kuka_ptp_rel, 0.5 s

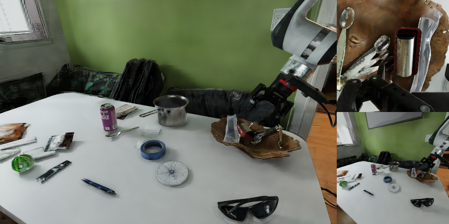R joints -16 17 0 -135 68 148 -33, 523 -86 116, 31 42 -85, 62 59 52, 88. Camera 245 576 441, 70 -57 -42, -64 -77 -3

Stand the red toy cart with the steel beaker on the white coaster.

PTP_REL {A1 0.15, A2 6.39, A3 2.92, A4 3.59, A5 5.83, A6 3.40, A7 -4.60}
GRIP(66.9)
